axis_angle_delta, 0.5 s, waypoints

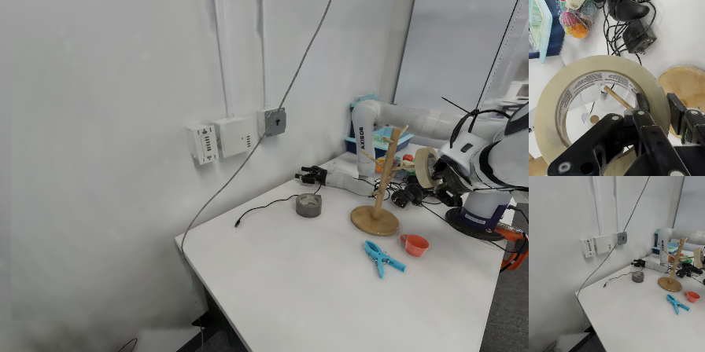R 545 -201 218, 50 -61 -61, -42 45 -79, 24. Camera 433 477 534, 70 -54 -46, -63 -77 -5

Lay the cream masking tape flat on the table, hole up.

position: -9.3 12.9 -5.8; rotation: -0.02 1.00 -0.02 37.3; gripper: 0.0
